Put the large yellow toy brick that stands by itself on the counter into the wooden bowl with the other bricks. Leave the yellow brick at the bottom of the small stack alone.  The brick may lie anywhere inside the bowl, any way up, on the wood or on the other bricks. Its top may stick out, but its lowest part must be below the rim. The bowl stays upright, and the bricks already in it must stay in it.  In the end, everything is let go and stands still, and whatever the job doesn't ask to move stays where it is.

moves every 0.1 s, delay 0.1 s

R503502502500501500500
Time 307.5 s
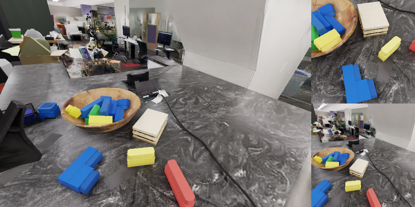C531 R445558296540565565585500448074

R507505504500503501500
R519515514498509502500
R531526522496515504500
R543540530494524507500
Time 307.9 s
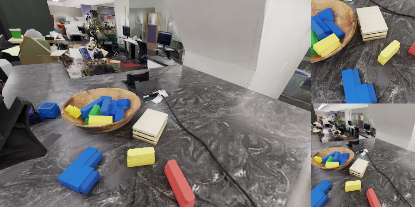C531 R448558299542563565584500445074

R548547531492531509500
R551547532493536510500
R552544532494539509500
R550544530494539509500
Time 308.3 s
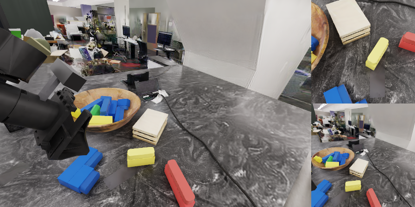C531 R463571311552572546566501425074

R550545530494538508500
R547543526495533506500
R543541523497528504500
R534535516498521503500
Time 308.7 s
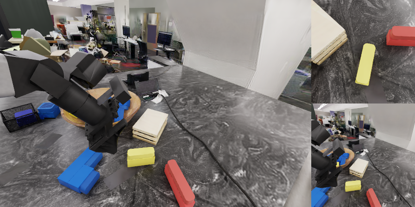C531 R478583322557579522537499407074

R528530512499515502500
R518525505498510502500
R512522501498507502500
R506520498497505502500
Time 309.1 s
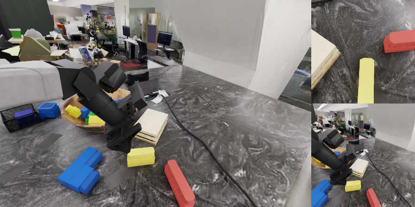C531 R486587327559579515524500403074

R503520497497503503500
R502520496496502503500
R501521496496502503500
R501521496496502503500
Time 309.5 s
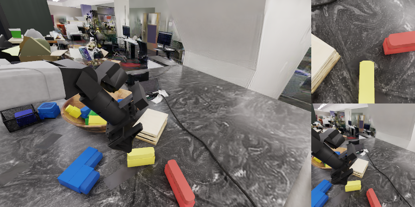C531 R487587327560579514522501403074

R501522495496502503500
R501519496496502503500
R500512496497501502500
R500505499
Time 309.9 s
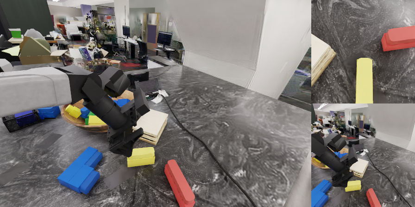C531 R487592326558581511521498402074

hold
R500497501
R500497501
R500497501
R500497501
R500498501
R500497501
R500498501
R500498501
R500498501
R500498501
R500498501
R500498500
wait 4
R501501500
R503503500
R509512501
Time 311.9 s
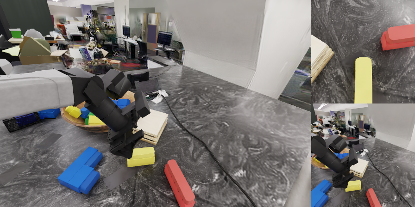C531 R487593326558581510521498402074

R516520501
R521530500498501501500
R523541499496501503500
R520544500496500503500
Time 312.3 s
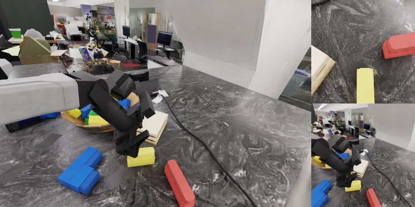C531 R493594328560579512519500402074

R517541501497499503500
R513532501498498503500
R510526502498498503500
R507521502498498503500
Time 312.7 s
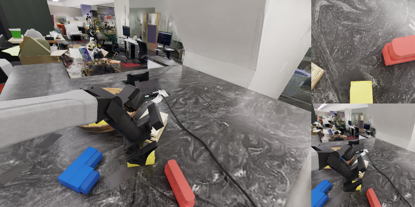C531 R499604328560579509517499402074

R503519501498498503500
R500518499498498503500
R499517499498498503500
R498517498498498504500
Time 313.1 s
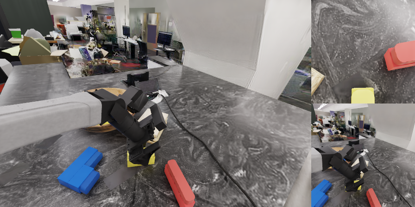C531 R501604329561579510518499402074

R497518497497498504500
R497517497498498504500
R498516497498499503500
R498513498498499503500
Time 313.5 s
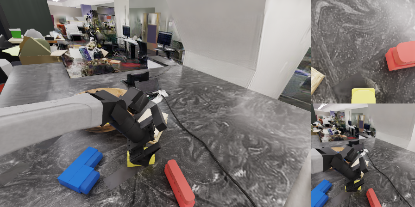C531 R501606329560579511519499402074

R497511497498500502500
R497507498
R498502499
hold
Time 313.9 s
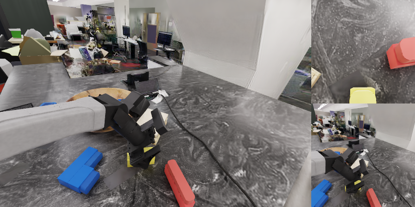C531 R500609328558581510519498402074

hold
R499500499499500500460
R499500499499500500460
R499500499500500500460
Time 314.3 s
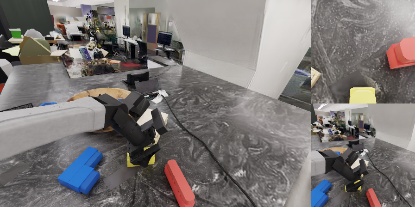C531 R500609328558581510519498402049

R500500500500500500462
R499500500500500500471
R499500500500500500472
R499500500500500500472
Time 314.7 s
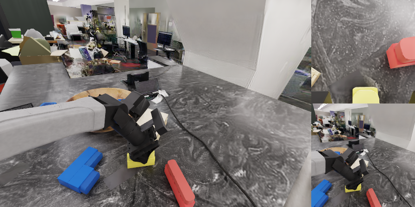C531 R500609328558581510519498402029

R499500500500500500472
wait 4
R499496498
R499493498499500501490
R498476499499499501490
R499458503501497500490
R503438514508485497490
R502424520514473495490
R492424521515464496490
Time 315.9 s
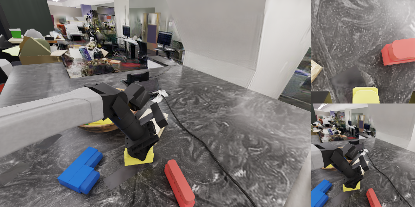C531 R498602327555583511525496403029

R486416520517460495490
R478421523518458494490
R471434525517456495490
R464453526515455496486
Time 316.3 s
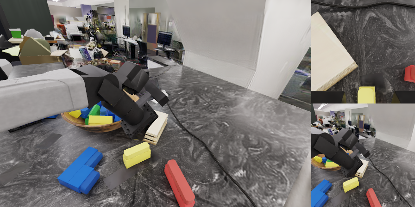C531 R494585334547578541558508419007

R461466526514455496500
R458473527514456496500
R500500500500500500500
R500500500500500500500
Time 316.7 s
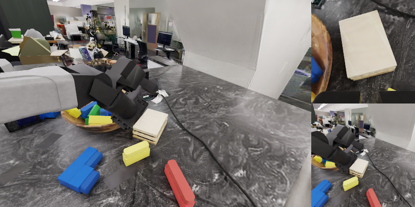C531 R485583341525574563584516447000

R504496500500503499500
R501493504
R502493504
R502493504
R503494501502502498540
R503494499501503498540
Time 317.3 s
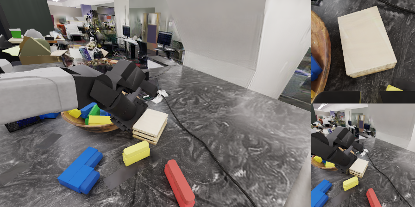C531 R485584340526575561582516446004

R503497490498510497540
R503497482496517496540
R501494477494522495524
R501483479495525492512
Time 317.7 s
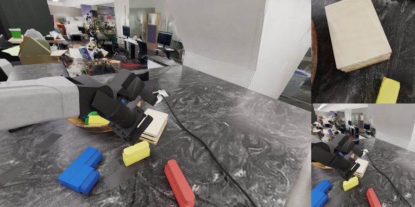C531 R485592336529579553578513438067

R502475484497524490500
R502474485498523490500
R504478488499520492500
R505483489499517493500
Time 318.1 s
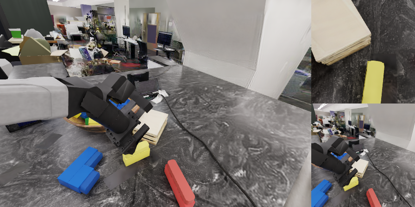C531 R484594330542582539564503424072

R505483493501512495500
R503484496501508496500
R501482500502505496500
R501482501502504496500
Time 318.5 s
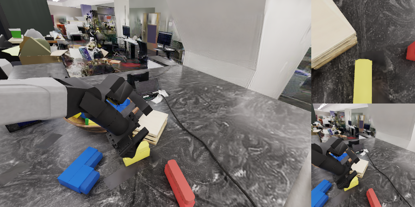C531 R486595328548582532556499417072

R500482502503503497500
R500482502503502497500
R500482502503501497500
R500482502503501497500
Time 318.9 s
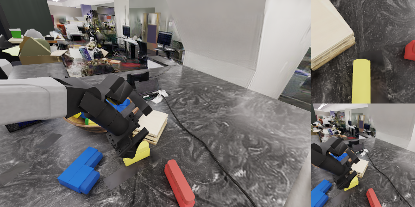C531 R486595327548582531555499416072

R499483502503501497500
R500483502503501497500
R500485502502501498500
R501492501
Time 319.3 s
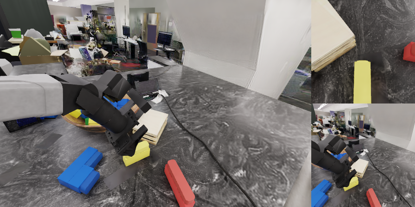C531 R485592328550580532554499416072

R501498501
R502498502
R502498502
R502498502
R502499502
